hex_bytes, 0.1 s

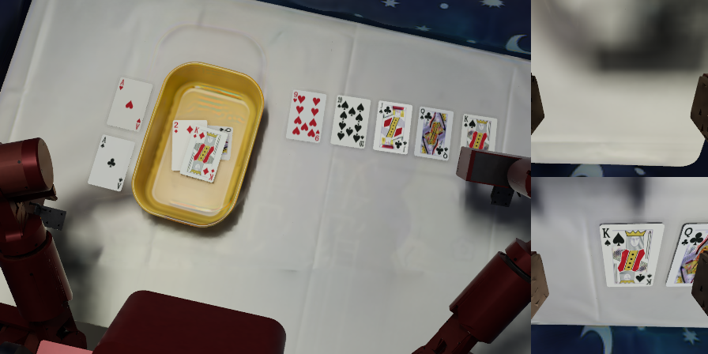R 353 1125 281, 6 94 34, -99 0 17, 70. L -329 1093 186, 1 100 0, -19 0 -98, 71. Camera 1208, 0 97 23, 100 0 0

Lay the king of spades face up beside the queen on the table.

8497F77D38008098030BF8008008008008008000B3
